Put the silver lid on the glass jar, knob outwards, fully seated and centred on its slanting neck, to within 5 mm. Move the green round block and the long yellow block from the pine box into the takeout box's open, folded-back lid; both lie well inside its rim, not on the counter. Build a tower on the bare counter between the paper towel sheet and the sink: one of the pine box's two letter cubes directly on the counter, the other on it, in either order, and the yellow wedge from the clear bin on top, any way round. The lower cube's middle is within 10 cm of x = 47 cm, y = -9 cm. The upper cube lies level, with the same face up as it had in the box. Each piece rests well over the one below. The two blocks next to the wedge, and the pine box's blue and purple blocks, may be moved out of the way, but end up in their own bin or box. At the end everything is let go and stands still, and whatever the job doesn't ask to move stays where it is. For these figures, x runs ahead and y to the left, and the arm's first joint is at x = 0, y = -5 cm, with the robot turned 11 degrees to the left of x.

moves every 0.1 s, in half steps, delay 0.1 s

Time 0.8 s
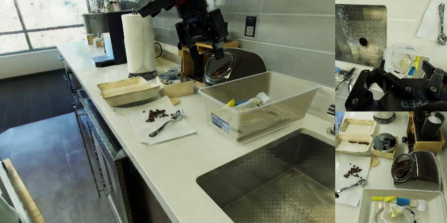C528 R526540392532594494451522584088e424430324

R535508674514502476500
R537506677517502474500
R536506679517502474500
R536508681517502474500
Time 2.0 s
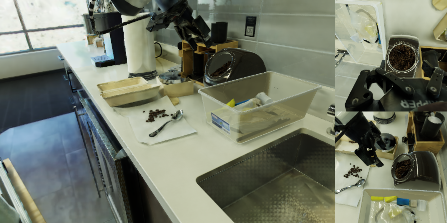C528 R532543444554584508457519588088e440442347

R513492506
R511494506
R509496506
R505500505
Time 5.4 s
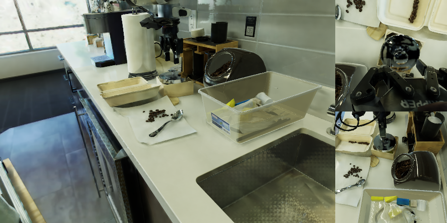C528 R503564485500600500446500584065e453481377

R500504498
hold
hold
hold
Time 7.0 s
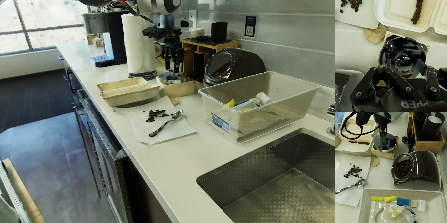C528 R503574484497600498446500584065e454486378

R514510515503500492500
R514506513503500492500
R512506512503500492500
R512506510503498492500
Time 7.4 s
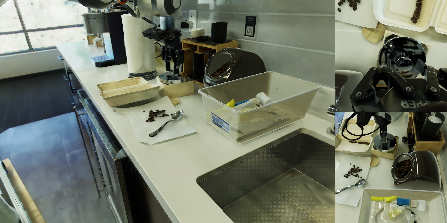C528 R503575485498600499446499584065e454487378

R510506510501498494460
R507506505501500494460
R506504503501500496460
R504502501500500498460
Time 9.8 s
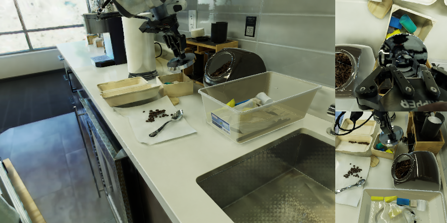C528 R515557484538591513450508586043e447465370

R502484360515512434490
R519476367520506455490
R535464376522500475490
R559460380524494490490
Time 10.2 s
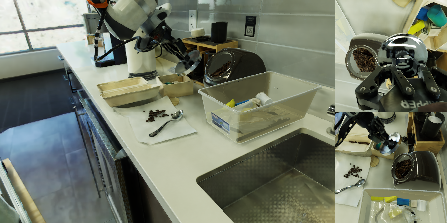C528 R519558470564575519455516588043e439453365

R579460384525490494490
R584466389527488498490
R583474392526488500490
R566478412522490500490
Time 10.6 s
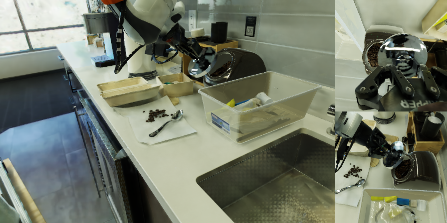C528 R533554455565569533449508585043e441449358

R550478433518494501490
R528476468514498500490
R511474494512500500490
R501474508508500499490
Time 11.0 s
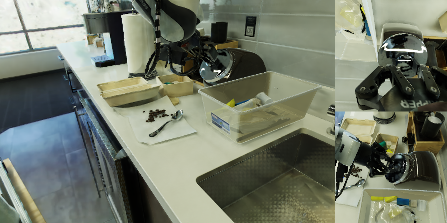C528 R540555445564567538446503584043e445449355

R496478511508500501490
R497480508506500501490
R499480504
R500482502
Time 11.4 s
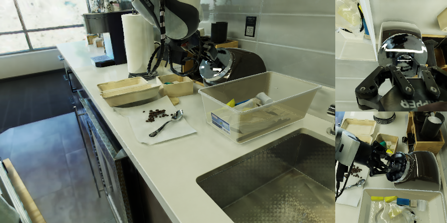C528 R539554447564566540446502584043e445449355

R500484498
R501488496
R499494496
R499498496
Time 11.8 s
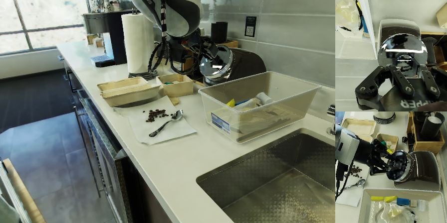C528 R540552447564566541446500584043e445448355

R496502497
R496504497
R496504497
R497504495
R499502496
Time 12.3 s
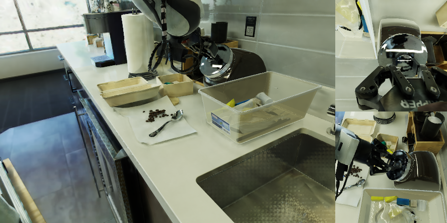C528 R540552447563566541446500584043e445448354

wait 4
R504498501
R508500503
R511504506
R515508509
R516512513
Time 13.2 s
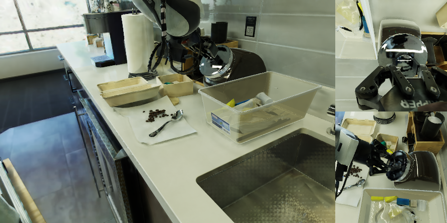C528 R540552446563566541446500584043e445448354

R520516516
R519516518
R521520522
R524524524
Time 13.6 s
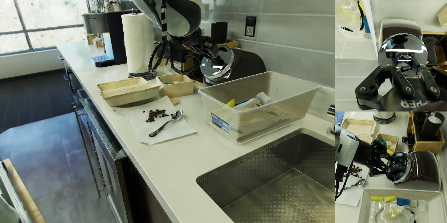C528 R540552446564566540446500584043e445448354

R522524524
R524526526
R526526527
R524522526
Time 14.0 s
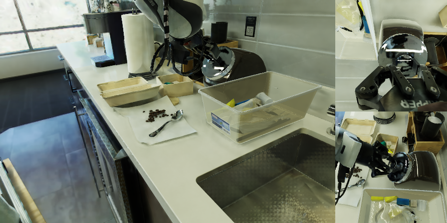C528 R542553447564566540446500584043e446449355

R524524526
R524524526
R522524526
R520522524
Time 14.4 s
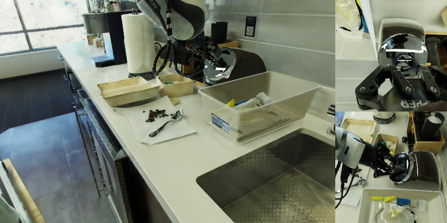C528 R543554448564566540446501584043e447451356

R500500500
R500500500
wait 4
R497500504
R495500505
R495500505
R495500505
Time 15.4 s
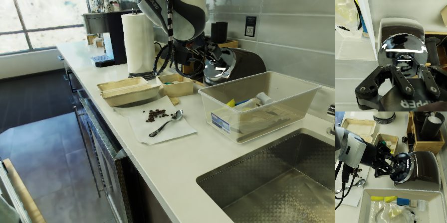C528 R543554448564566541446500584043e447451356

R499504506
R503506507
R505508507
R509512510
R510514512
R512518514
R515520517
R517522519
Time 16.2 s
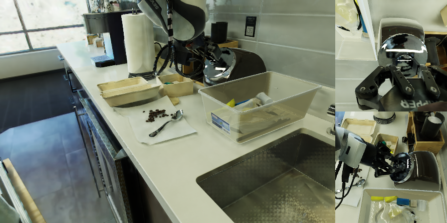C528 R543555448563566541446500584043e448451356

R517522519
R517520519
R517520517
R515518517
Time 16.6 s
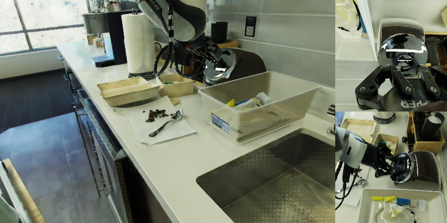C528 R543555448563566541446500584043e448452357

R515516517
R513516516
R512516514
R508512512
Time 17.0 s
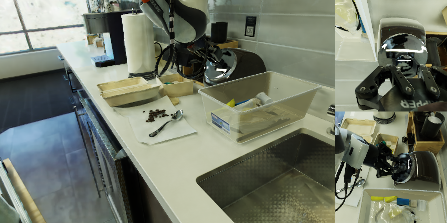C528 R544556449564566540446500584043e449453357

R500500500
hold
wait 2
R500500500500500500533
R500500500500500500533
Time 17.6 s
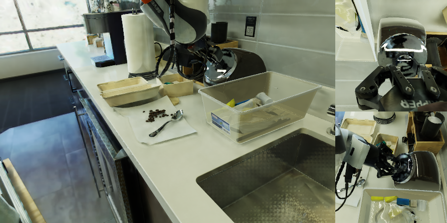C528 R544556449564566540446500584043e449453357

R500500500500500500533
R500500500500500500525
R498500500500500500516
R498502500500500500506
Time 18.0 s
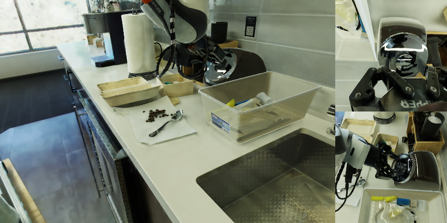C528 R545556449564566540446500584076e449453357

R498502500
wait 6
R498498500
hold
hold
hold
R495492495
R489488492
R476474484
R465462478
R451454479492506499500
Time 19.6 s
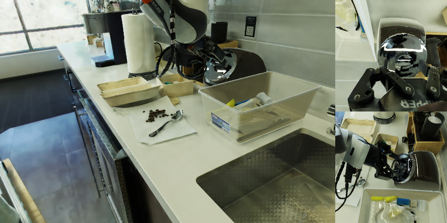C528 R544556449563566541446500584075e448452357

R449458477488510500500
R437456479476518498500
R426476491467510504500
R426490493466502510500
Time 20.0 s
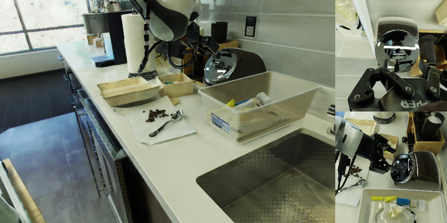C528 R538550451565568534450505586075e443448355

R418506504462490520500
R436510497468488521500
R430522516463482528500
R421532533458478533500
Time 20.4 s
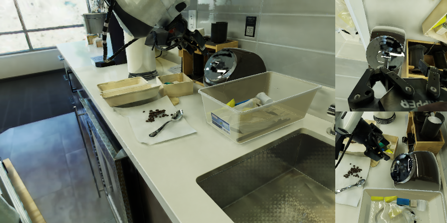C528 R526551457555580525443513581075e440446355

R421536547455466537489
R425540560459458540489
R438548566463450540478
R450556567464446543486
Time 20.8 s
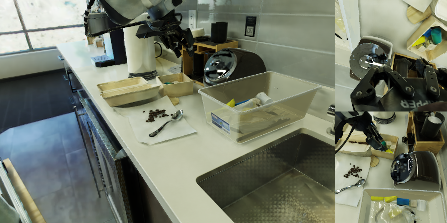C528 R513554465535592517426517565057e444450357

R454560569466444545479
R453562575468444547489
R450564577468444547491
R448568576470442548500
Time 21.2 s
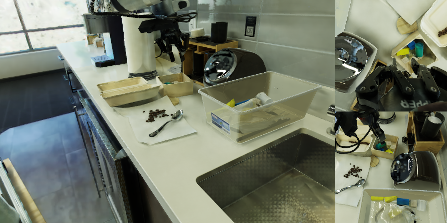C528 R508560472516598508410511543041e450459363

R449578572477458537500
R452584569487474526500
R453584559495486517500
R451576546496492511500
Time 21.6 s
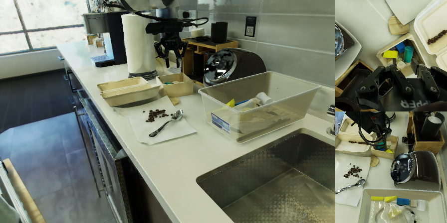C528 R503570480503600501404502528041e455473371

R462550530496494510500
R473526518497496508500
R482508509497496506500
R483502503497496506500
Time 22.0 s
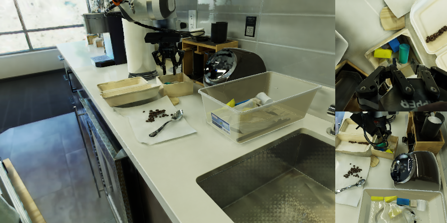C528 R500576484501600502404501527041e455480375

R482502499495496505500
R480506499495496505500
R482506501495496505500
R487506502
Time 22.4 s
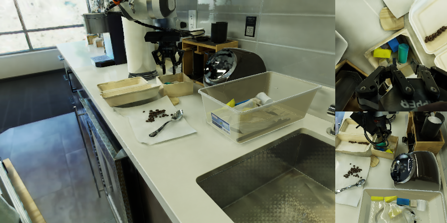C528 R499575484499600501404499526041e454480376

R496506501
R502504500
R504502499
R505500497
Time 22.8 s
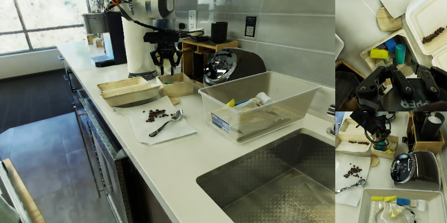C528 R498576484499600500403499525041e454481377

hold
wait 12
R500512502
R501528508
R501542508
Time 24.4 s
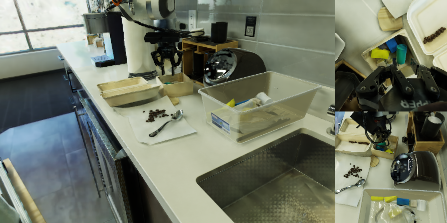C528 R498577484499600499403499525041e454482377

R501552508
R502556511
R506554515
R509546518507500495500
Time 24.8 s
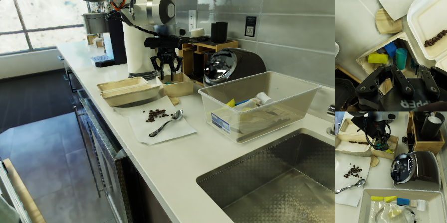C528 R497583483497600497403498525041e454484377

R511542518507500495500
R511530518505500495500
R509522516505500495500
R509514516505498495500
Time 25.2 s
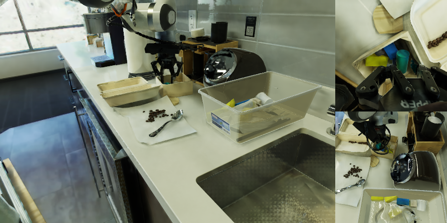C528 R497587483496600498403497526041e455486378

R511510516505498493500
R511508516505498495500
R509508516505498495500
R508508512503498494460
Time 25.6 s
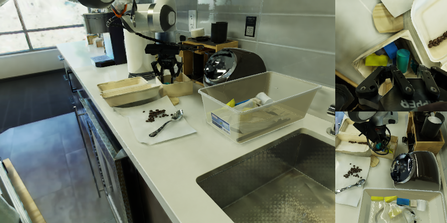C528 R497587484497600499403497526041e455487378

R507508509501500494460
R505506505501500496462
R504502503500500498471
R504502501500502500472
